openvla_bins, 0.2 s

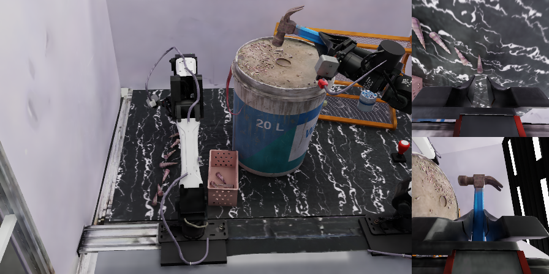R 294 -250 1078, -76 -56 32, 22 -70 -68, 25. L -93 -47 1523, -33 80 49, -38 -59 71, 31. Camera 997, 0 -76 -65

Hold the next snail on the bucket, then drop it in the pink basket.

128 128 128 128 128 128 0 128 128 128 128 128 128 88
